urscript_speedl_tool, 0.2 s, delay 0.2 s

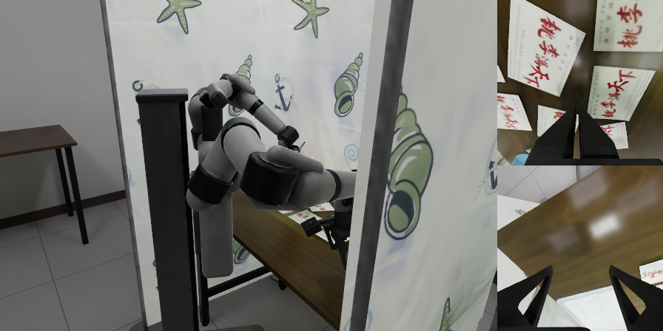R 242 536 781, -1 100 -2, -14 1 99, 89. L 194 587 1260, 7 100 -3, -84 4 -54, 3. Base. Camera 616, 0 34 94, 100 0 0

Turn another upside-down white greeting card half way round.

speedl(in_tool([0.000, 0.000, 0.000, 0.00, 0.00, 0.00]), a=5) # right
rq_move(3) # right
speedl(in_tool([0.001, -0.002, 0.000, 0.00, 0.00, 0.00]), a=5) # left
rq_move(250) # left
set_base([0.000, 0.000, 0.00])
